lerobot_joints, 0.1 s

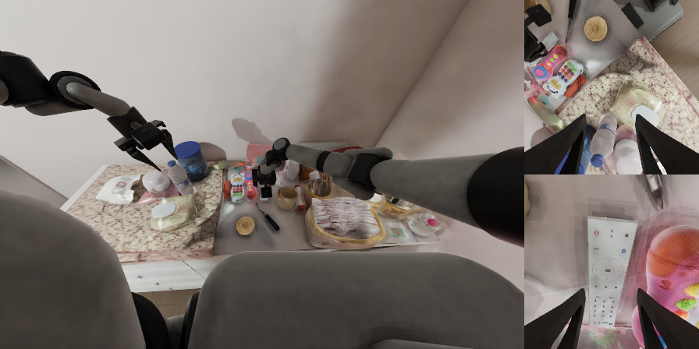R joints -47 1 -57 -57 -73 -47 -56, 536 54 42, 15 4 -99, -11 99 2, 51. L joints -81 89 -73 -99 15 -41 -79, 372 314 334, -5 -30 -95, -78 61 -14, 47. Torso joints 704. Base. Camera 65 60 604, 70 0 -72, 0 -100 1
{"right_j1.pos": -47.4, "right_j2.pos": 1.3, "right_j3.pos": -56.9, "right_j4.pos": -56.7, "right_j5.pos": -72.9, "right_j6.pos": -47.0, "right_j7.pos": -55.9, "right_grip.pos": 56, "left_j1.pos": -80.6, "left_j2.pos": 89.2, "left_j3.pos": -73.1, "left_j4.pos": -99.3, "left_j5.pos": 15.1, "left_j6.pos": -41.4, "left_j7.pos": -79.3, "left_grip.pos": 52, "t1.pos": 704.2, "forward.pos": 0.0, "left.pos": 0.0, "turn_left.pos": 0.0}

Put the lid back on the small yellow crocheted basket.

{"right_j1.pos": -50.7, "right_j2.pos": 8.3, "right_j3.pos": -59.9, "right_j4.pos": -69.1, "right_j5.pos": -60.5, "right_j6.pos": -42.0, "right_j7.pos": -64.6, "right_grip.pos": 100, "left_j1.pos": -80.6, "left_j2.pos": 89.2, "left_j3.pos": -73.1, "left_j4.pos": -99.3, "left_j5.pos": 15.1, "left_j6.pos": -41.4, "left_j7.pos": -79.3, "left_grip.pos": 54, "t1.pos": 704.2, "forward.pos": 0.0, "left.pos": 0.0, "turn_left.pos": 0.0}
